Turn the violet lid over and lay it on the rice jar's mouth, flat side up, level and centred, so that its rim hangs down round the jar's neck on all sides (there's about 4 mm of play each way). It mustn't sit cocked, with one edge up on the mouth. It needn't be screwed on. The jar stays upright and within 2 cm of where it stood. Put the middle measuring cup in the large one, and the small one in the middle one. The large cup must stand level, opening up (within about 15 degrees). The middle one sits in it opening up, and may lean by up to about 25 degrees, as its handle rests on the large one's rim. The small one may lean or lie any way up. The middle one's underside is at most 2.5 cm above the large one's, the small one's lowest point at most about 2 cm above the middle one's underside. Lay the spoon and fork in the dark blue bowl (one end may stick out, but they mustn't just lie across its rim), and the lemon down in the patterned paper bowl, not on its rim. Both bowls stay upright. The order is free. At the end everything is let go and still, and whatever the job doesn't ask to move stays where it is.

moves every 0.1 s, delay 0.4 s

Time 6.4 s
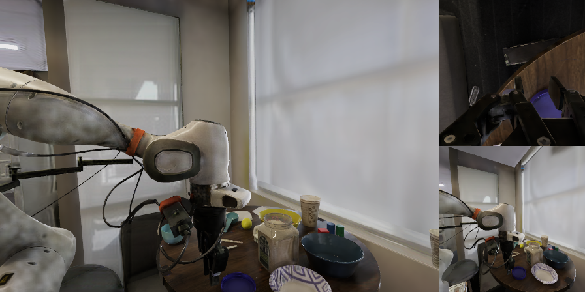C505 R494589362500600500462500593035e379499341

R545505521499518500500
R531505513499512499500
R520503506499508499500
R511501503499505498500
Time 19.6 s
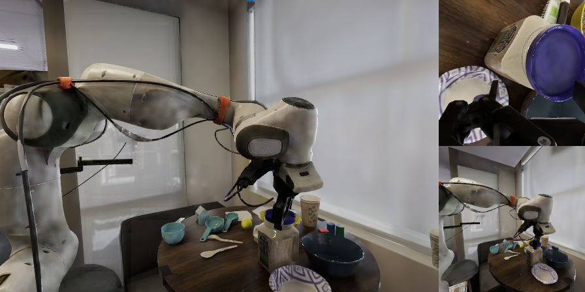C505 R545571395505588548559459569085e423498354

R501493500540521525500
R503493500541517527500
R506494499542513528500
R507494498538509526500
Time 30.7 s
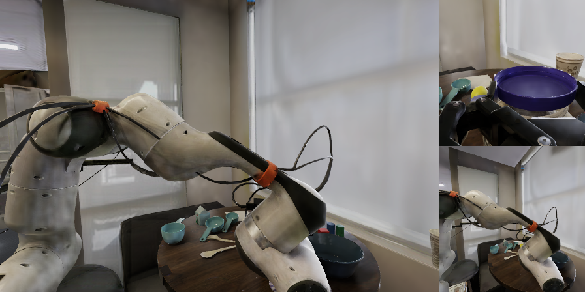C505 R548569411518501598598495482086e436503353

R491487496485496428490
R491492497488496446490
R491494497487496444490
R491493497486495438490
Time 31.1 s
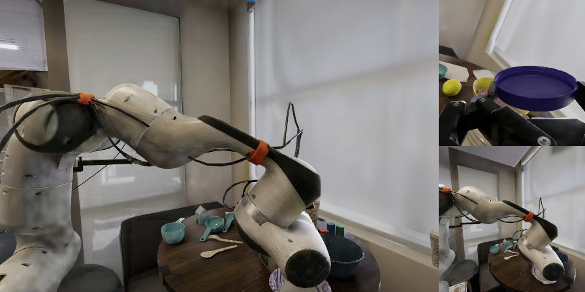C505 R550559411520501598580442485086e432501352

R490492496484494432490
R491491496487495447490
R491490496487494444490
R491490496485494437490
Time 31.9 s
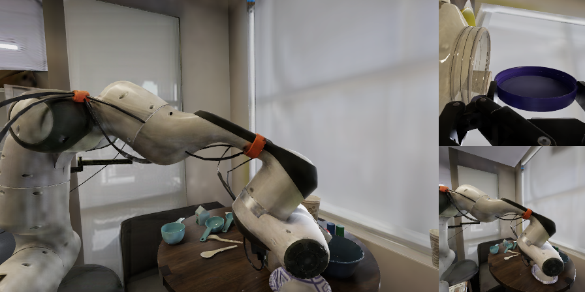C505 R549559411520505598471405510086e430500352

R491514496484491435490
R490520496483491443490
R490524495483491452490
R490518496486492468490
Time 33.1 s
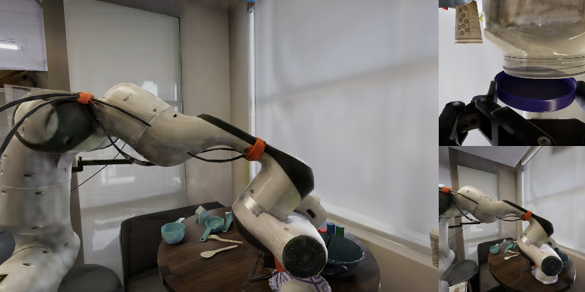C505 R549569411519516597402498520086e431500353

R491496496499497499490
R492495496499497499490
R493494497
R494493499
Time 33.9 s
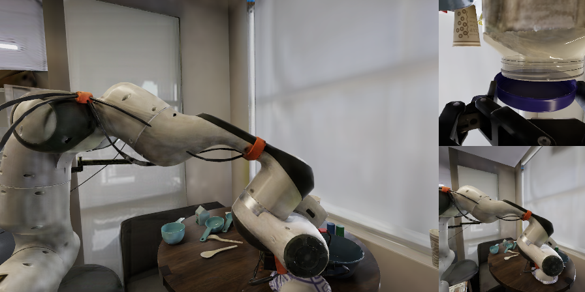C505 R547569410518518597402500518086e430500353

hold
hold
hold
hold
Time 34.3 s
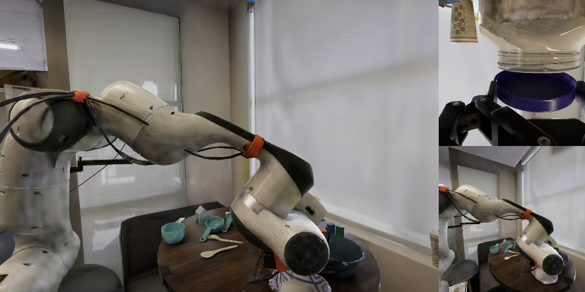C505 R547568410517518597401501517086e430500353

hold
R500503501
R499505501
R499508501
R500510501
R501510501
R502509500
R503509499
R504508498
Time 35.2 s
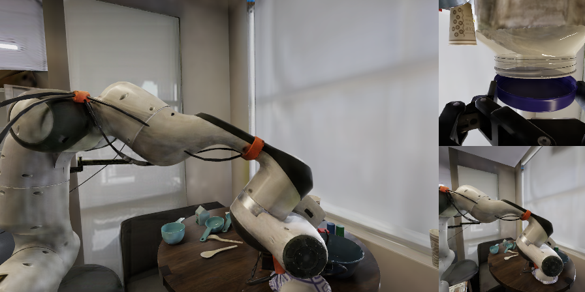C505 R546570410517518597401499517086e430500353

R504507496
R504507496
R504507496
R504507498
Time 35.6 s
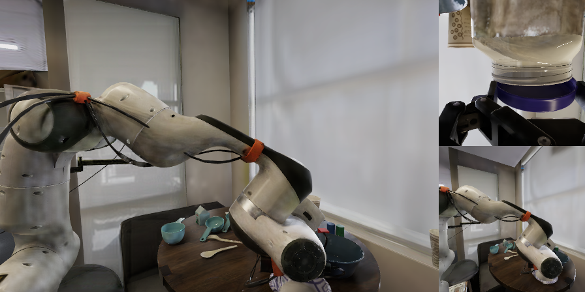C505 R545571410516518597401499517086e430500353

R504507498
R504507499
R504507499
R504506499
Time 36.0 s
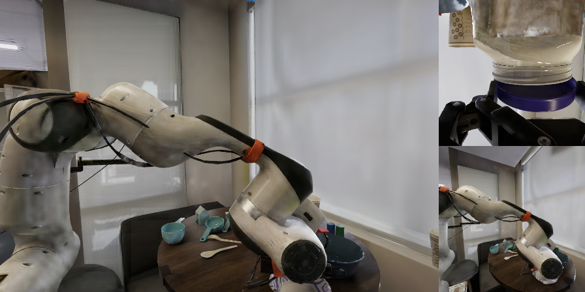C505 R545571410517518597401499517086e430500353

R504505499
R503503500
R503502500
R503502500
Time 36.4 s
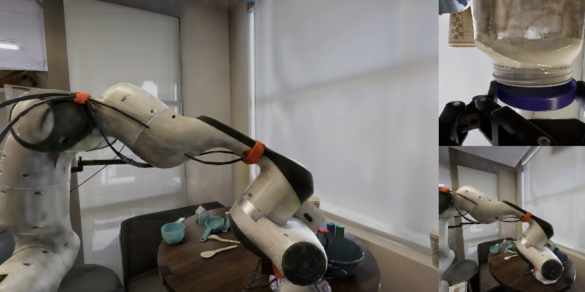C505 R545572409516518597401500517085e431500353

R503500501
R502495501
R502491501
R502492501
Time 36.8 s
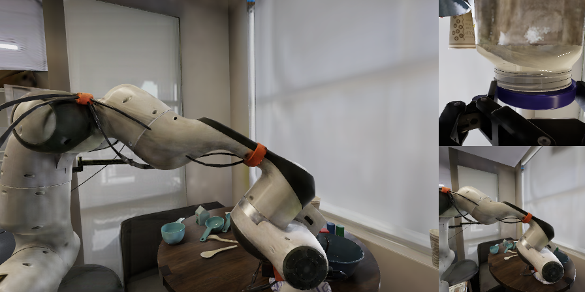C505 R545574409516518597401500517085e431501353

R501493502
R499495501
R499496501
R498497500
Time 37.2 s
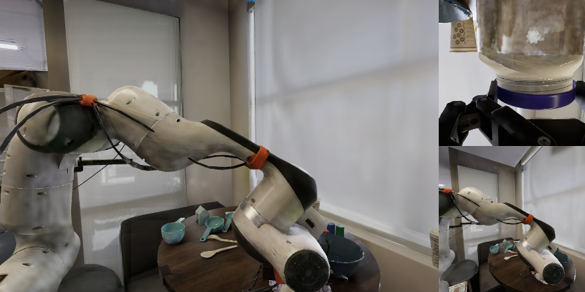C505 R546574409517518597401500517085e432501353

R499498500
hold
hold
hold
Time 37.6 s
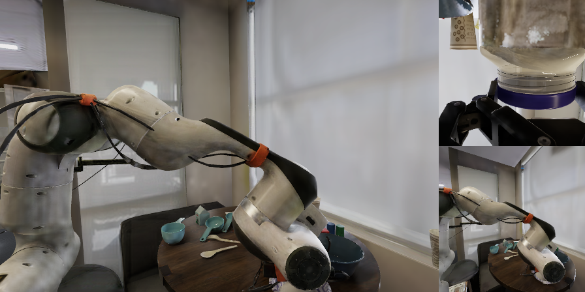C505 R546573409516518597401500517085e432501353

R498501500
R498501500500501501514
hold
hold
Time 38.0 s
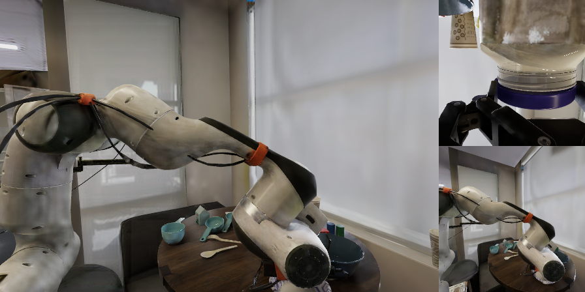C505 R546573409517518597401501517085e432501353

hold
hold
hold
hold
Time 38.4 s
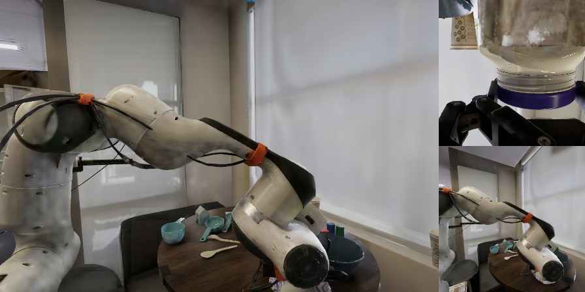C505 R546573409517518597402500517086e432501353

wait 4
R499498490
R497496479
R483491466497500503500
R468486457493500506500
R444488471483501515500
R427490489475504523500
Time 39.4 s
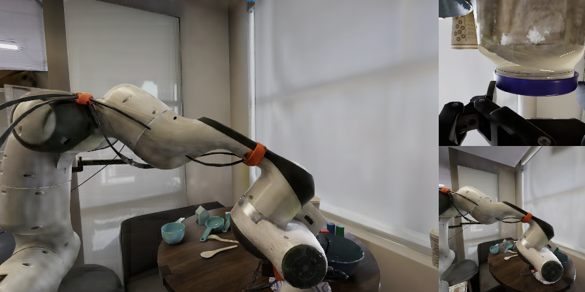C505 R546573408518518597402500519088e429500352

R422497509467508527500
R423502522463512528500
R431511528461516527500
R440519528461519526500
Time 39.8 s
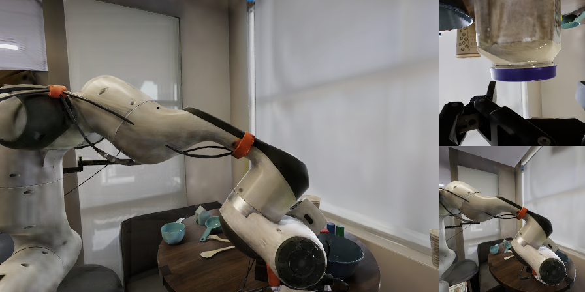C505 R537572398517533593403489522088e418498350

R451528526460522524500
R459534525460523522500
R468540527459525519500
R475544528459527517500
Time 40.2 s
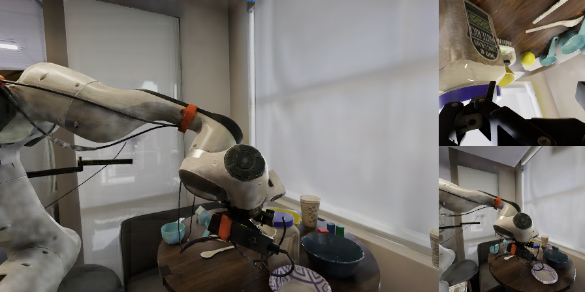C505 R516573408512570571414472542088e395496350

R484544529463525513500
R494543531467523510500
R503536526475517508500
R508529521482513507500
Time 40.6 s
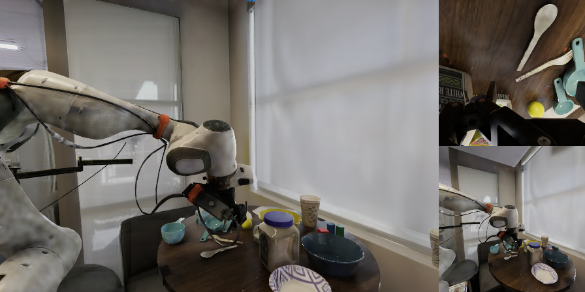C505 R501584418506594534433478571088e389496356

R512517510490508506500
R513507503494504505500
R511500498496502504500
R509496496497501503500
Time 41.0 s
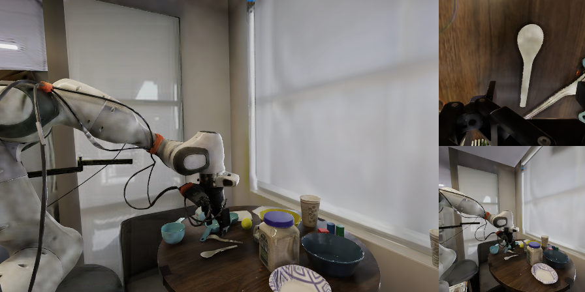C505 R497595427505600507449496586088e395496362

R506495496497500502500
R505496496496500502500
R504498497497500502500
R503500499
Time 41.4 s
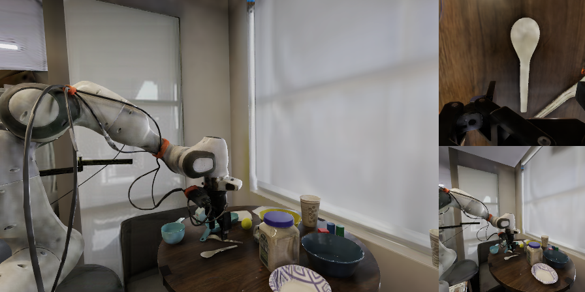C505 R498599430502600503454498589088e403496363

R502501500
hold
hold
hold
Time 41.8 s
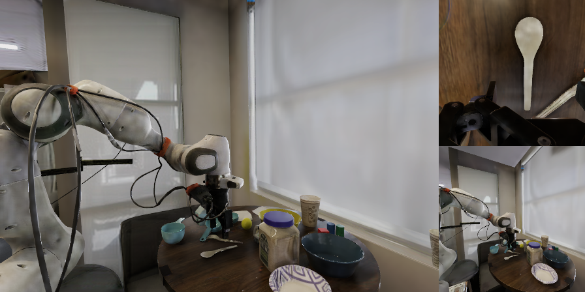C505 R499598428500600500454500589088e404496363

hold
hold
hold
hold
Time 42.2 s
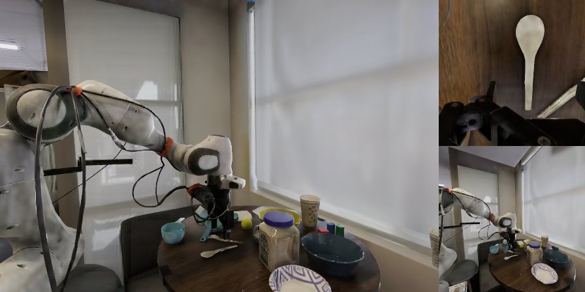C505 R500598429499600500454500589088e406496364

R498506498500499499460
R497513497500499499460
R496520497500498499460
R496527497500498499460
R498530499501498499469
R499532500501498498478
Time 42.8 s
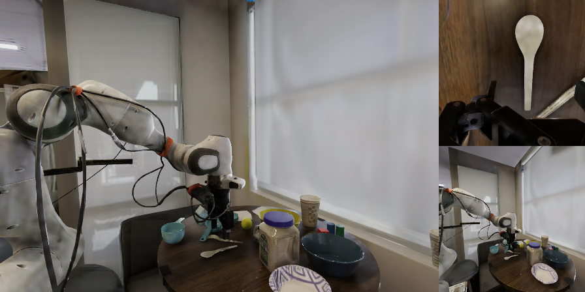C505 R500598429499600500454500589081e406496364

R501529501502498498487
R501525502
R501519502
R501514503
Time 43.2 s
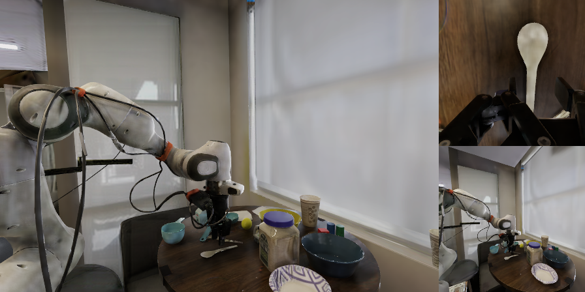C505 R498604427498600498453501588044e407496364

R501510503
R501507503
R501506502
R501506502
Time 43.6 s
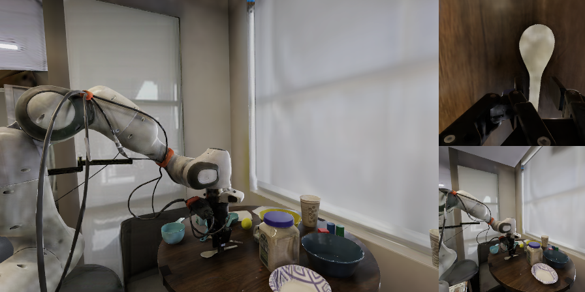C505 R498610427498600499452500588035e409496364

R500506501
R500504501
R499502501
hold
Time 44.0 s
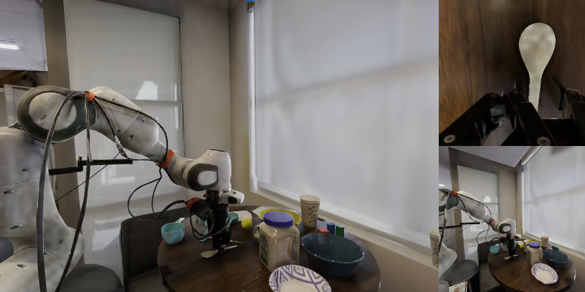C505 R498611428499600499452500588035e410496364

hold
hold
hold
hold
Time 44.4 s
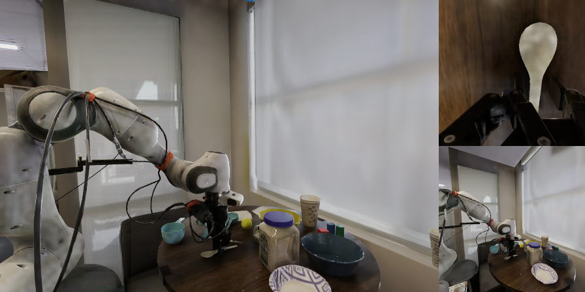C505 R498612428500600500452500587035e409496364

R501499499500500500464
R501499500500500500464
R500499500500500500466
R500500500500500500475
R500500501500500501484
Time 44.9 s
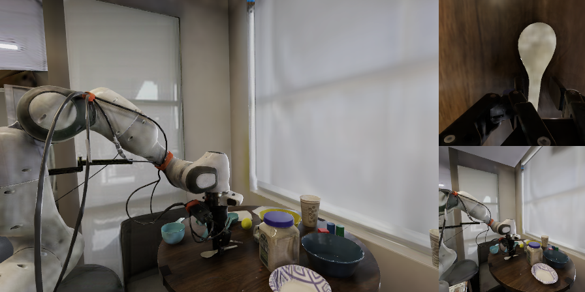C505 R498612428500600500452500588033e409496364

R500500500500500501486
R500500500500500501487
R500500500500500501487
hold
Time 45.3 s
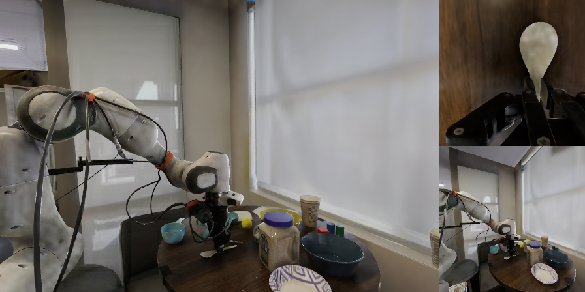C505 R498612428500600500452500588013e409496364

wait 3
R500488501
R500477501
R507453500500500500490
R513433498501499498490
R525421494503498496490
R534419492505497495490
R543426490506497495490
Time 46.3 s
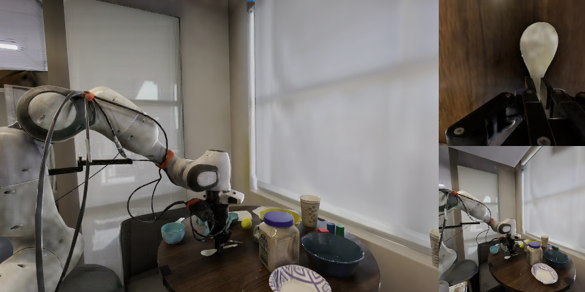C505 R499609428500600500452500588012e409496364

R550434490506497495490
R558443489507496495490
R565450488507496494490
R572459487507495494490
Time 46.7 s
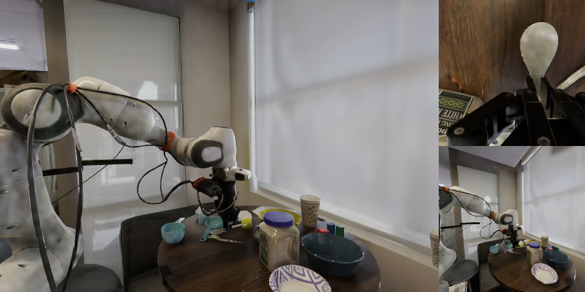C505 R508588426506600501451501587012e406496362

R576465486506495493490
R581473485506495493490
R585478484506495491490
R589487484507494490490
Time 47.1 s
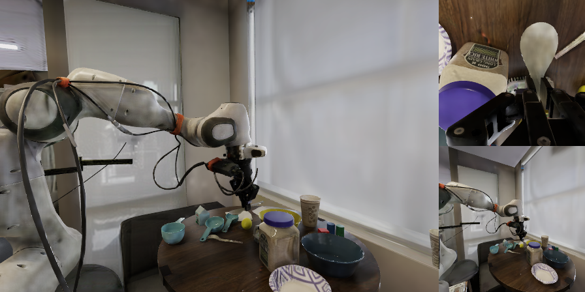C505 R525570421514599508449500586012e409496361

R592495483507494490490
R591507483506495490490
R590516483506495490490
R583530485506495490490
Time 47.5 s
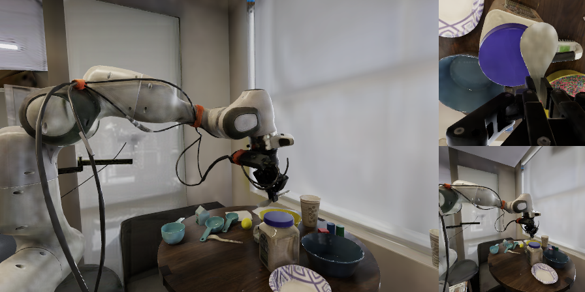C505 R550561414522596516446499584012e423499360

R577540485506496490490
R561546489506496492490
R547547493505497493490
R530538498505497494490
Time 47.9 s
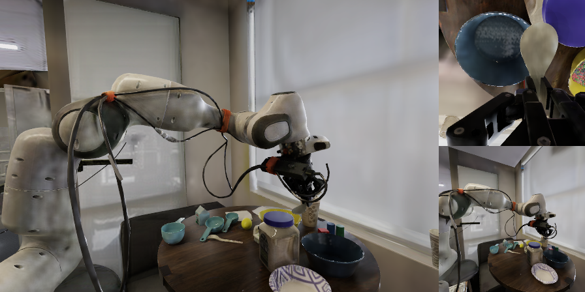C505 R572565408529593521443499582012e437503359

R519528501505498495490
R510512502504498496490
R504501501503499497490
R501494500503499497490
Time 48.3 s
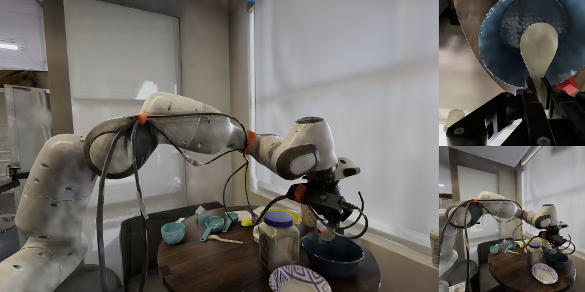C505 R590583402535591524441501581012e451511357

R500492500503499497490
R500492500503499498490
R499493500502499498490
R498494499
